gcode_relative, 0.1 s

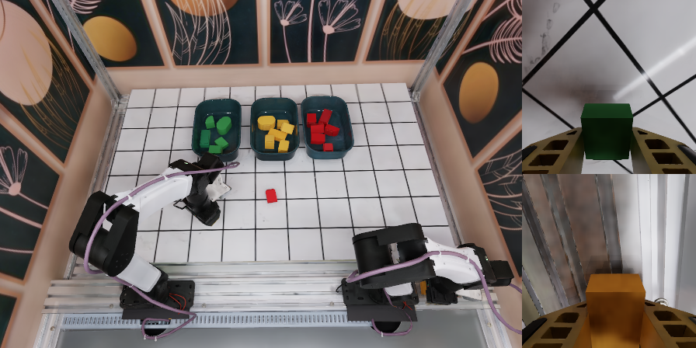R 3 -441 19, 0 -4 -100, -99 13 -1, 29. L 218 183 48, -1 0 -100, -65 -76 0, 31. Camera -162 -2 956, 50 2 -87, -1 -100 -2

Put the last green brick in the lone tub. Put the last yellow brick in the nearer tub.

T1 G91 G1 X-0.1 Y-4.7 Z14.6 A-1.2 B-0.2 C0.0 S0.0
T2 G91 G1 X7.9 Y-2.2 Z4.6 A-0.4 B-0.7 C0.2 S0.0
